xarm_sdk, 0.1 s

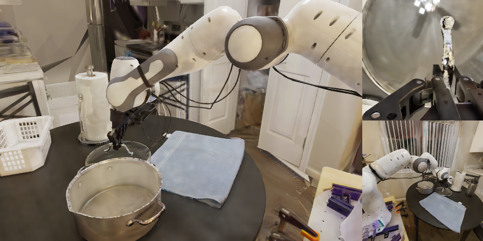R 813 29 63, 18 7 -98, -36 93 0, 15. Camera 143 567 539, 52 -75 -41, -82 -57 0
arm.set_servo_cartesian([812.7, 28.7, 63.4, 179.8, 11.1, -158.8])
arm.set_gripper_position(148)

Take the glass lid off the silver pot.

arm.set_servo_cartesian([810.7, 27.7, 60.3, 179.7, 10.8, -158.9])
arm.set_gripper_position(0)
